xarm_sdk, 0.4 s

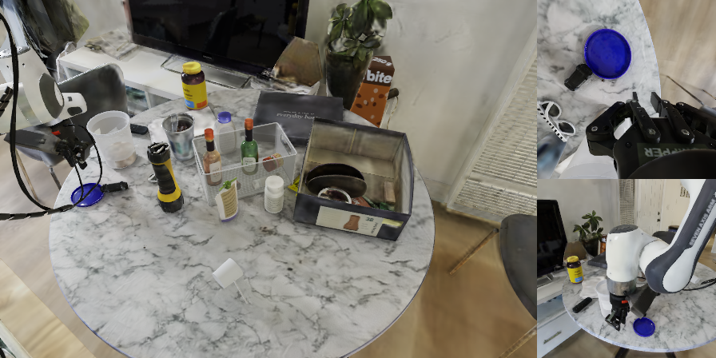R 426 414 45, 6 1 -100, -34 94 -1, 31. Camera 133 -467 742, 58 41 -70, 60 -80 2
arm.set_servo_cartesian([426.3, 413.9, 44.8, -179.2, 3.4, -160.1])
arm.set_gripper_position(296)

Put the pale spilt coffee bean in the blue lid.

arm.set_servo_cartesian([437.4, 432.4, 55.8, -179.6, 5.6, -181.3])
arm.set_gripper_position(299)
